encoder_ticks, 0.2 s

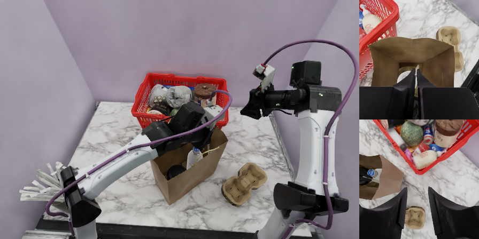R joints -6 108 140 -79 -43 -36, 412 -245 376, 56 62 -54, 74 -68 -1, 40. L joints -51 109 113 -37 4 -4, 329 -117 282, 48 -69 -54, -79 -61 9, 3. Camera -42 -24 833, 64 3 -76, 5 -100 1
1979,3278,3644,1147,1558,1641,40,1471,3294,3334,1633,2094,2005,3

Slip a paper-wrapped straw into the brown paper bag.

1979,3278,3644,1147,1558,1641,40,1470,3333,3339,1636,2103,1999,0
